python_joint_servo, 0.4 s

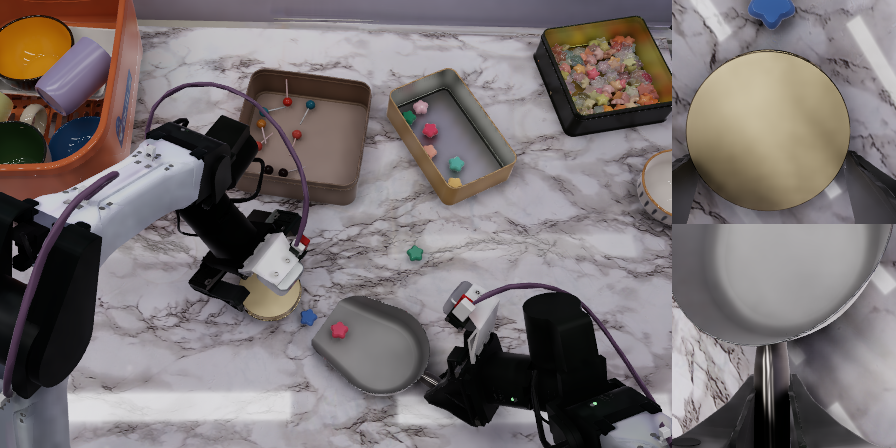R joints 22 67 15 5 -39 -9, 176 -123 31, 26 78 -58, 78 -52 -35, 15. L joints -22 119 83 -62 39 102, 307 104 27, -34 -52 -78, -85 53 1, 82. Camera -5 -1 849, 44 1 -90, 4 -100 1
right.servo_j([0.379, 1.161, 0.269, 0.081, -0.672, -0.151])
right.gripper.move(0.015)
left.servo_j([-0.389, 2.071, 1.455, -1.088, 0.675, 1.788])
left.gripper.move(0.082)

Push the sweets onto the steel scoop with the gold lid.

right.servo_j([0.374, 1.159, 0.264, 0.099, -0.692, -0.158])
right.gripper.move(0.012)
left.servo_j([-0.389, 2.071, 1.454, -1.087, 0.674, 1.790])
left.gripper.move(0.042)
